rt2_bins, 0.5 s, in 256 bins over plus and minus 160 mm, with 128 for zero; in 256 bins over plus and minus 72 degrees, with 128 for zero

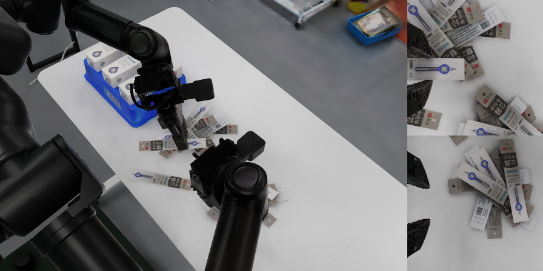R 319 -296 113, 11 0 -99, -1 -100 0, 46. L 426 -59 64, 19 -17 -97, -64 -77 1, 34. Camera -43 -610 1064, 42 43 -80, 72 -69 1

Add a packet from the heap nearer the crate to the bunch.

0 128 128 128 128 128 128 132 65 101 112 130 127 103 180
